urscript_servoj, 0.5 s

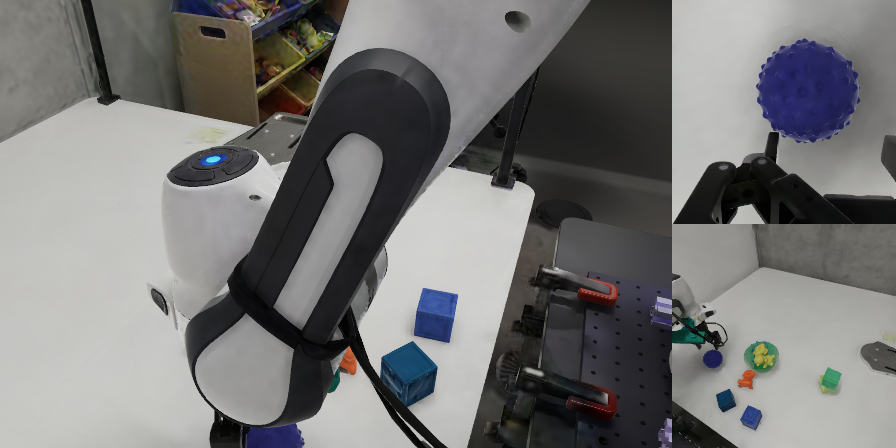R joints 47 37 -19 -125 34 160 -23, 492 228 90, 3 2 -100, -41 91 1, 76. Camera 259 519 640, 31 -75 -59, -93 -38 0
servoj([0.8252, 0.6525, -0.3238, -2.1890, 0.5999, 2.7961, -0.4015])
rq_move(33)

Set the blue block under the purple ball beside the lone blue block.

servoj([0.8873, 0.4861, -0.4274, -2.4330, 0.6606, 2.8183, -0.1778])
rq_move(32)
